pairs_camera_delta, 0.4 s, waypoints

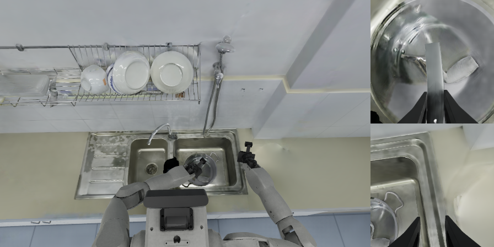R 389 200 1428, 8 -19 98, 99 14 -5, 27. L 90 339 1578, 31 15 94, 67 67 -32, 18. Camera 1518, 2 -48 -88

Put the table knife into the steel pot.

R: position x=-1 y=+2 z=+1 rotation rx=+0.1 ry=+0.0 rz=+0.0 grip=+1 | L: position x=+2 y=+36 z=+63 rotation rx=-3.9 ry=-3.4 rz=-0.5 grip=-18
